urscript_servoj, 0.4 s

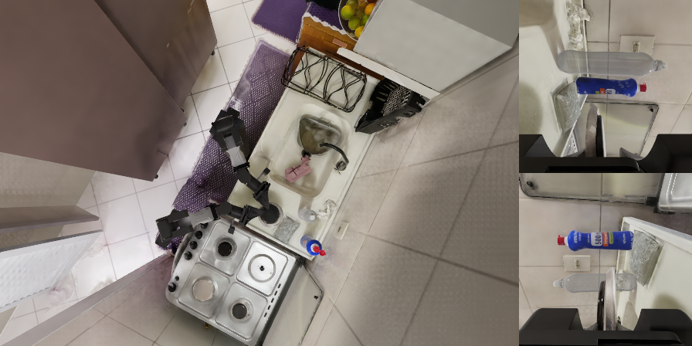R joints 47 111 40 63 39 94, 382 -5 193, 99 13 -10, -10 -4 -99, 19. L joints -42 110 36 69 -29 -94, 389 24 200, 98 -21 -8, 8 1 100, 43. Camera 345 42 1466, -5 9 -99, 89 46 0
servoj([0.8218, 1.9419, 0.6980, 1.1058, 0.6836, 1.6334]) # right
rq_move(190) # right
servoj([-0.7245, 1.9273, 0.6370, 1.2018, -0.5142, -1.6447]) # left
rq_move(106) # left

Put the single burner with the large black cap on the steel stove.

servoj([0.7651, 1.9082, 0.6607, 1.1346, 0.5822, 1.6272]) # right
rq_move(255) # right
servoj([-0.7152, 1.8782, 0.5620, 1.2308, -0.4981, -1.6354]) # left
